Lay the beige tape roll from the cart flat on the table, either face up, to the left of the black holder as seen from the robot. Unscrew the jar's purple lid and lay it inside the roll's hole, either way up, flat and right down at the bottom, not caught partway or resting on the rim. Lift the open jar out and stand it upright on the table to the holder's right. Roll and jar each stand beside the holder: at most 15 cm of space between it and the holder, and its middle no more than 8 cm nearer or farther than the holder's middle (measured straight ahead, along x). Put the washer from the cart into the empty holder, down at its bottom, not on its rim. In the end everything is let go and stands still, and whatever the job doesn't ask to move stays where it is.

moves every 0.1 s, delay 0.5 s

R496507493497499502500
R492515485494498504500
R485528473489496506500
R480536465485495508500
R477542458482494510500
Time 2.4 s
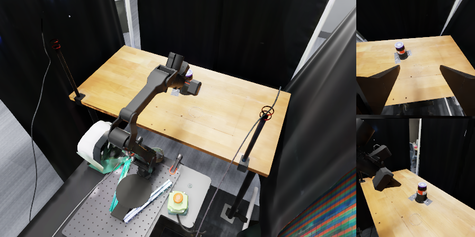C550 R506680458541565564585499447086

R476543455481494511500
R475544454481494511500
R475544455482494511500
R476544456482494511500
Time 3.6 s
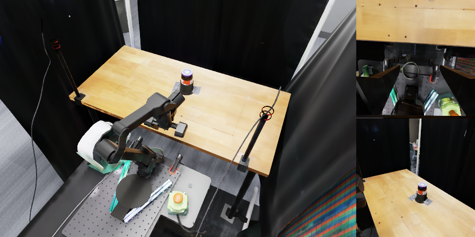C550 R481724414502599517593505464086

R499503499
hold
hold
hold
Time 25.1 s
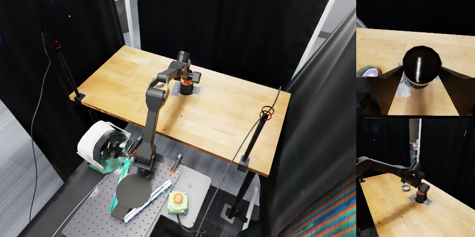C550 R508729525523573565594500467066

hold
hold
hold
hold
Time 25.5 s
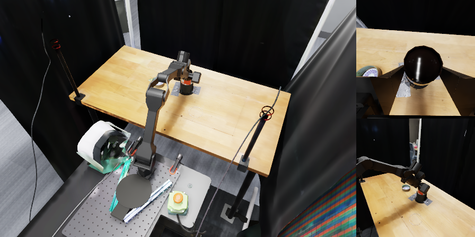C550 R508729525523573565594500467066

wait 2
R500496503
R501492505
R501487503
R501481502
R501473502
R501467502
R501461501
R500458501
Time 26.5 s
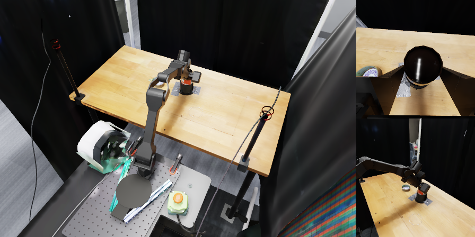C550 R508729526522574563594500467066

R501459499
R502460498
R518475488500504499490
R532488478500508499490
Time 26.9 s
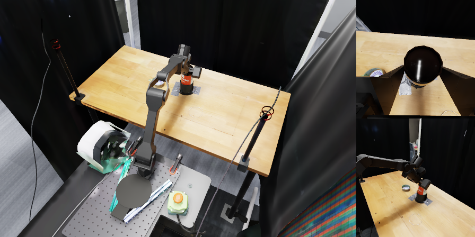C550 R509718527522574563594500467066

R542499472501511500490
R542502471501512500490
R540503473501511499490
R539504474501510499490
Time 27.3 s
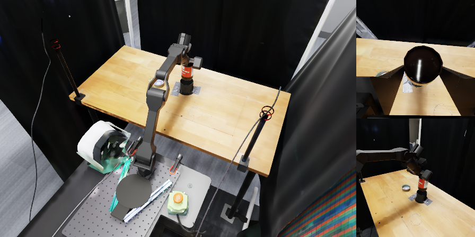C550 R510704526523573564594500466066

R536512476501509500490
R532518478501507500490
R523527484500504499490
R516532489500502499490
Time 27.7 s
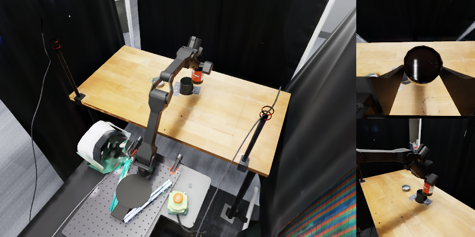C550 R527706514533574559588499452066

R511532494
R508532495
R505523497
R503516499
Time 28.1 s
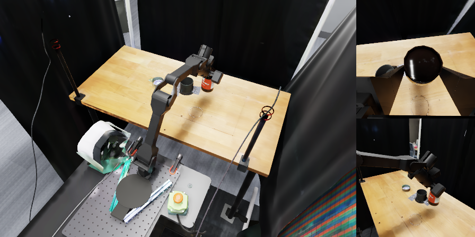C550 R540714505539574555582499443066

R501510500
R501507500
R500503501
R500502500
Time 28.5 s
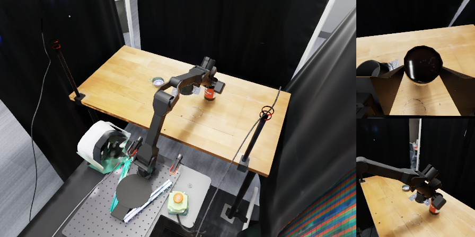C550 R542728502539574555582499443066

hold
hold
R501501499500501500517
R500500500500500500517
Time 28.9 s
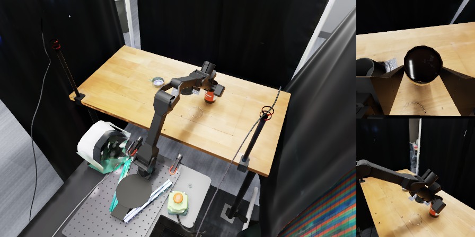C550 R542730503540573556582499443066

R500501499500500500517
hold
hold
hold
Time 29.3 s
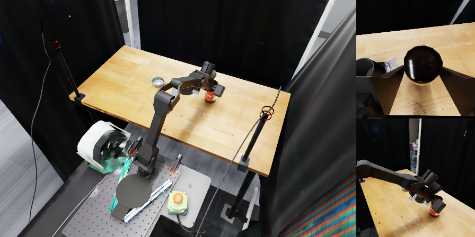C550 R542730503540573556582499443066

hold
hold
hold
hold
